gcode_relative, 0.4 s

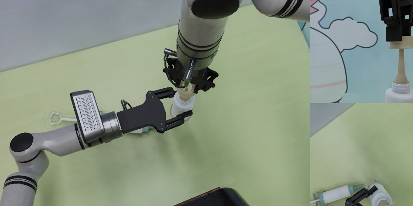R 311 -101 349, 0 0 -100, -67 -75 1, 28. L 309 -96 234, -8 -100 -2, -100 8 0, 42. Camera 125 43 1007, 26 -11 -96, -39 -92 0

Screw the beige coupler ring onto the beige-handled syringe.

T1 G91 G1 X-0.4 Y-0.4 Z-22.0 A0.0 B0.0 C0.0 S0.0
T2 G91 G1 X0.0 Y0.0 Z0.0 A0.0 B0.0 C0.0 S0.3
